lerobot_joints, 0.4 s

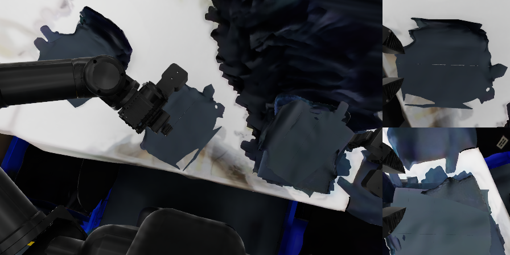R joints -84 -82 78 -97 11 -52 84, 389 -419 186, 10 -4 -99, 39 92 0, 48. L joints 58 132 60 -119 167 48 61, 342 138 174, 7 -5 -100, -45 -89 1, 35. Camera 161 6 992, 23 5 -97, 22 -98 0
{"right_j1.pos": -83.8, "right_j2.pos": -81.9, "right_j3.pos": 78.4, "right_j4.pos": -97.0, "right_j5.pos": 11.0, "right_j6.pos": -52.2, "right_j7.pos": 83.7, "right_grip.pos": 51, "left_j1.pos": 58.1, "left_j2.pos": 131.9, "left_j3.pos": 60.4, "left_j4.pos": -119.2, "left_j5.pos": 166.6, "left_j6.pos": 47.7, "left_j7.pos": 61.1, "left_grip.pos": 37}

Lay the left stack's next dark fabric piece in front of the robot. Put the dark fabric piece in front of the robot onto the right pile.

{"right_j1.pos": -83.8, "right_j2.pos": -81.9, "right_j3.pos": 78.4, "right_j4.pos": -97.0, "right_j5.pos": 11.0, "right_j6.pos": -52.2, "right_j7.pos": 83.7, "right_grip.pos": 53, "left_j1.pos": 57.9, "left_j2.pos": 131.5, "left_j3.pos": 60.3, "left_j4.pos": -119.3, "left_j5.pos": 166.5, "left_j6.pos": 48.0, "left_j7.pos": 61.1, "left_grip.pos": 38}
